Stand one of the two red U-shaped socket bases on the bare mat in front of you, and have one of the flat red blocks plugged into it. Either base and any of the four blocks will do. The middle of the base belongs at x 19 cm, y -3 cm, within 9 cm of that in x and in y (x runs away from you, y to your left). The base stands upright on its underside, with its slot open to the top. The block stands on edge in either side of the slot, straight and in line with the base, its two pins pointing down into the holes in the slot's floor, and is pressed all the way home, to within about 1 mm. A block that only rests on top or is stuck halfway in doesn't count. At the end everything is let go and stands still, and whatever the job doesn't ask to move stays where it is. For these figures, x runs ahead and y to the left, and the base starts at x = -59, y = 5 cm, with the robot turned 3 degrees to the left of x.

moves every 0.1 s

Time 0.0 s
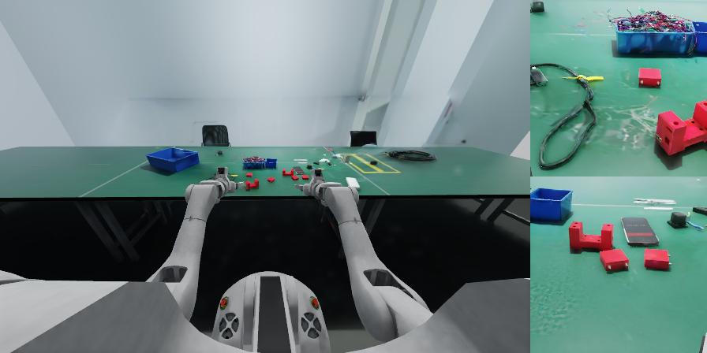C527 R557615445500544590600500500119e547593289 L447613447502543590600498499119e434593291 E500527

B505499500 E501497
B509497499
B514496498
B518494497
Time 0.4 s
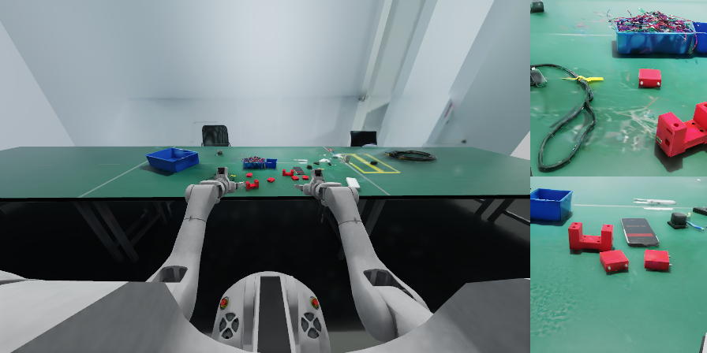C527 R557615445500544590600500500119e547593289 L447613447502543590600498499119e434593291 E500527

B520493497
B521492497
B521492497
B521492496
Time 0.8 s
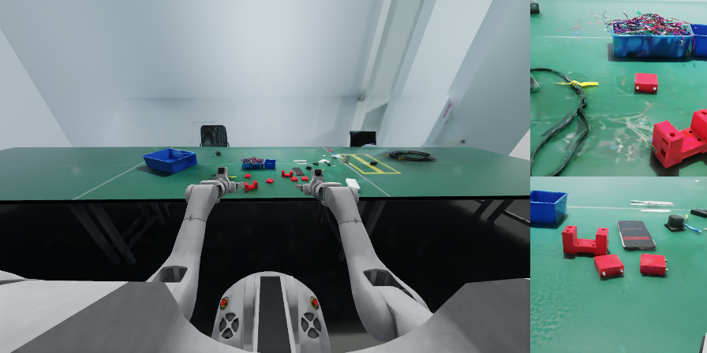C527 R557615445500544590600500500119e547593288 L447613447502543590600498499119e434593290 E500527

B521492496
B521492496
B521492497
B521492497
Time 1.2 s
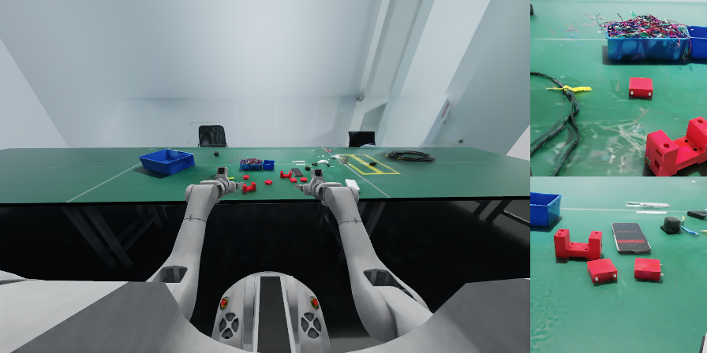C527 R557615445500544590600500500119e547593288 L447613447502543590600498499119e434593290 E500527

B521492497
B521492496
B521493496
B521493496
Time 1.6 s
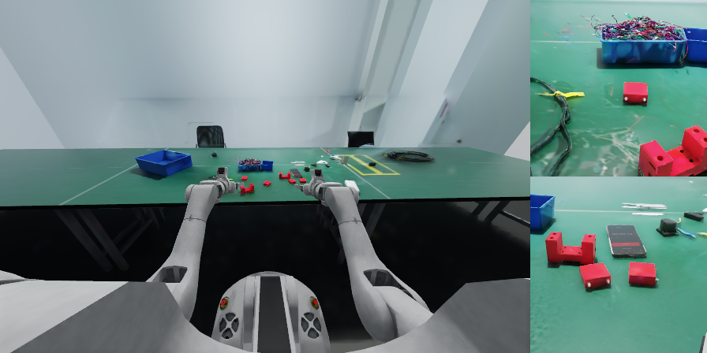C527 R557615445500544590600500500119e547593288 L447613447502543590600498499119e434593290 E500527

B521493497
B521492497
B521492497
B521492496
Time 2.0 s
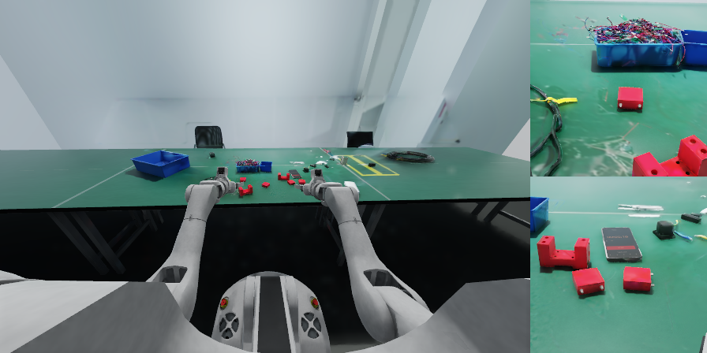C527 R557615445500544590600500500119e547593288 L447613447502543590600498499119e434593290 E500527

B521492496
B521492496
B521492496
B521492497
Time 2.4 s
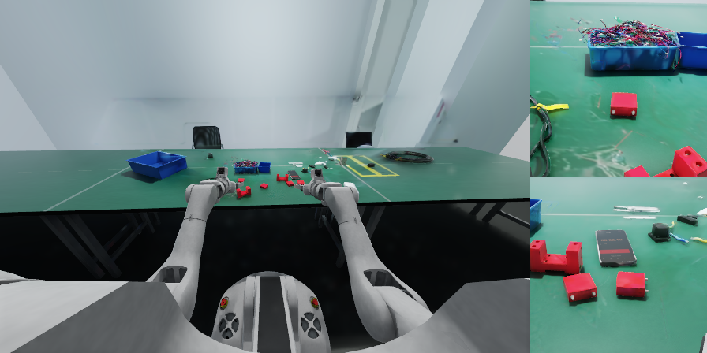C527 R557615445500544590600500500119e547593288 L447613447502543590600498499119e434593290 E500527

B521492497
B521492496
B521492496
B521493496
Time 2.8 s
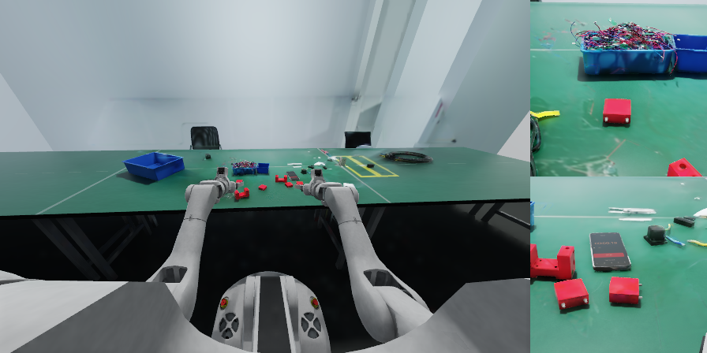C527 R557615445500544590600500500119e547593288 L447613447502543590600498499119e434593290 E500527

B521493497
B521493497
B521492497
B521492496
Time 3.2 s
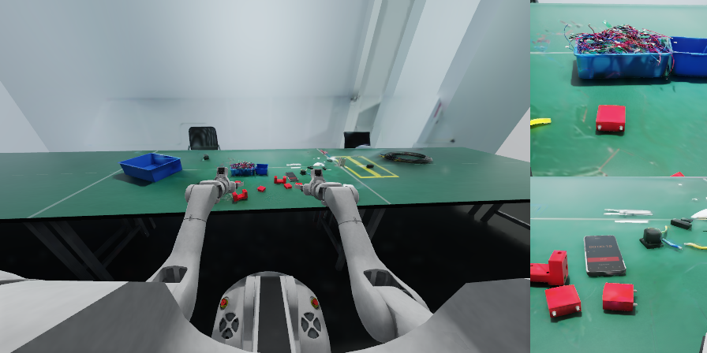C527 R557615445500544590600500500119e547593288 L447613447502543590600498499119e434593290 E500527

B521492496
B521492496
B521492496
B521492497
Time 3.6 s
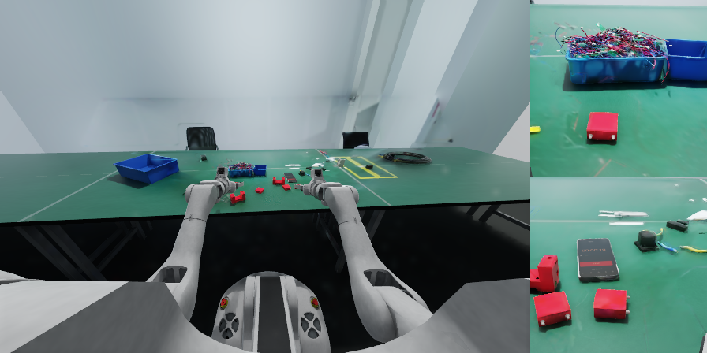C527 R557615445500544590600500500119e547593288 L447613447502543590600498499119e434593290 E500527

B521492497
B521492497
B521492496
B521493496
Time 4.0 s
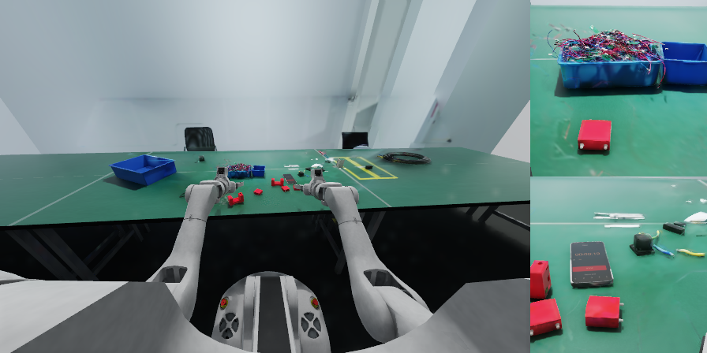C527 R557615445500544590600500500119e547593288 L447613447502543590600498499119e434593290 E500527

B521493496
B521493496
B521492497
B521492497
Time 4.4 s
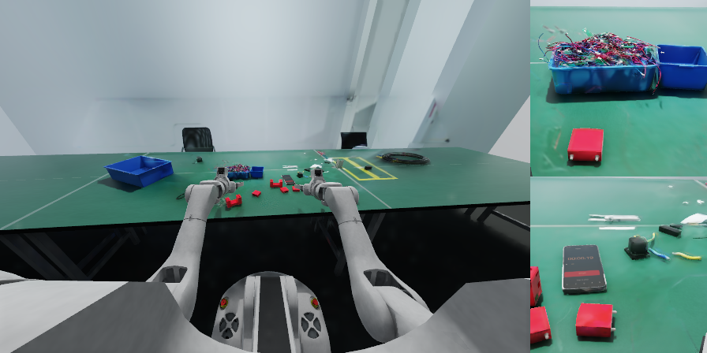C527 R557615445500544590600500500119e547593288 L447613447502543590600498499119e434593290 E500527

B521492497
B521492496
B521492496
B521492496
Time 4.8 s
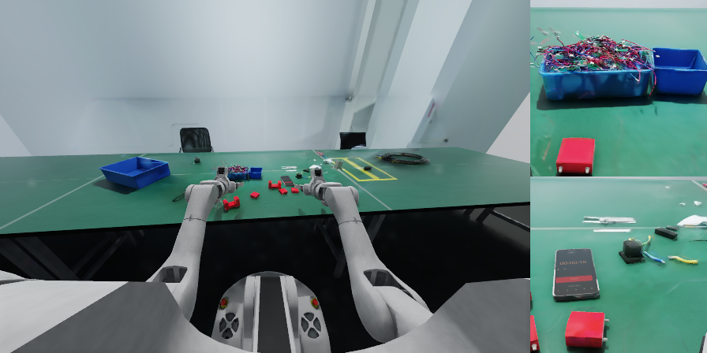C527 R557615445500544590600500500119e547593288 L447613447502543590600498499119e434593290 E500527

B521492497
B521493497
B521493497
B521493496
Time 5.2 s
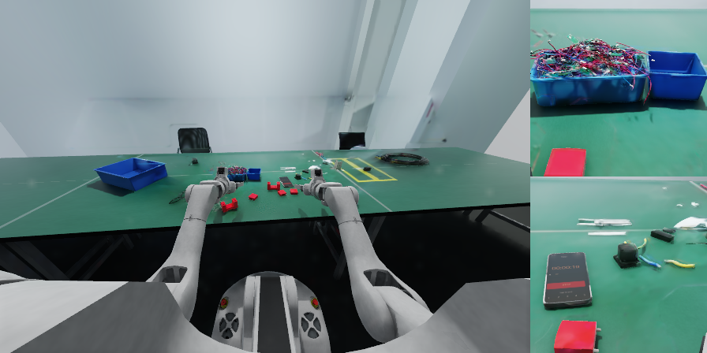C527 R557615445500544590600500500119e547593288 L447613447502543590600498499119e434593290 E500527

B521492496
B521492496
B522492496
B522492497
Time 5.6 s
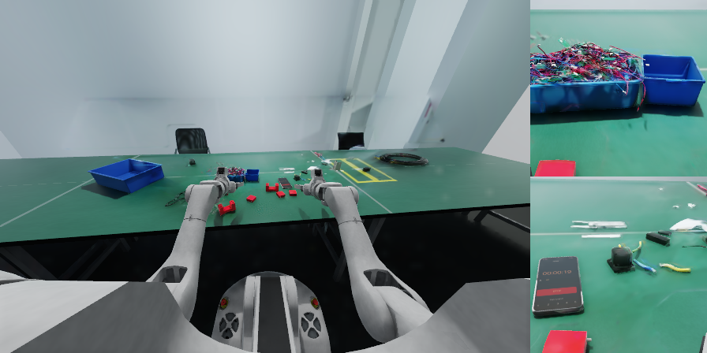C527 R557615445500544590600500500119e547593288 L447613447502543590600498499119e434593290 E500527

B522492497
B521492497
B521492496
B521493496
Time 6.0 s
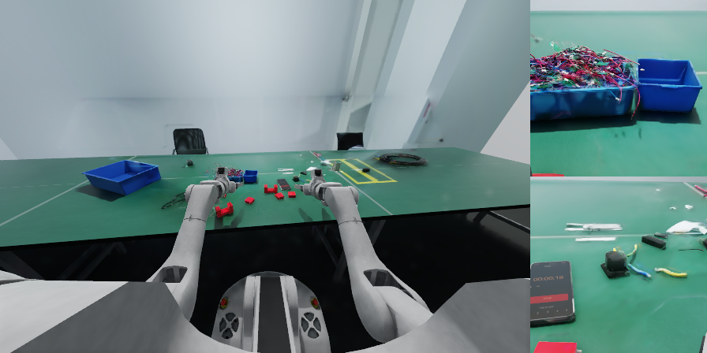C527 R557615445500544590600500500119e547593288 L447613447502543590600498499119e434593290 E500527

B521493496
B521493496
B521492497
B521492497
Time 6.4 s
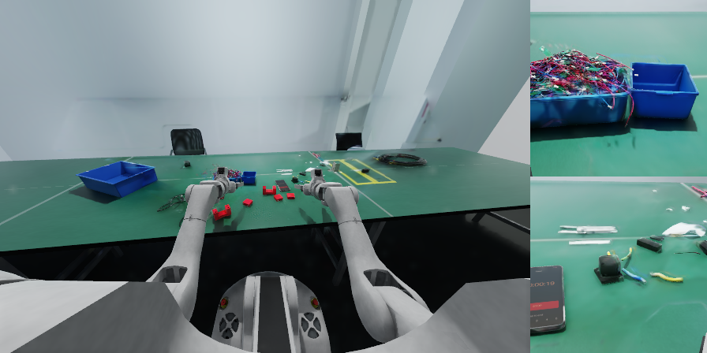C527 R557615445500544590600500500119e547593288 L447613447502543590600498499119e434593290 E500527

B521492497
B521492496
B521492496
B521493496
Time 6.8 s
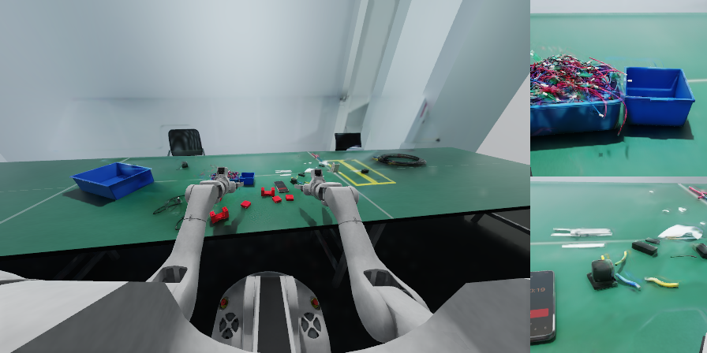C527 R557615445500544590600500500119e547593288 L447613447502543590600498499119e434593290 E500527

B521493497
B521493497
B521492497
B521492496
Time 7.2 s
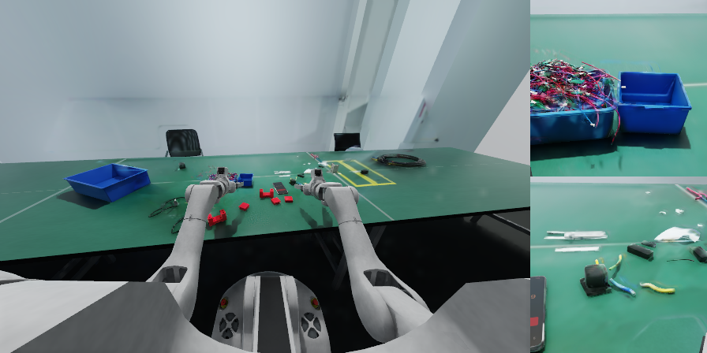C527 R557615445500544590600500500119e547593288 L447613447502543590600498499119e434593290 E500527

B522492496
B522492496
B522492496
B521492497
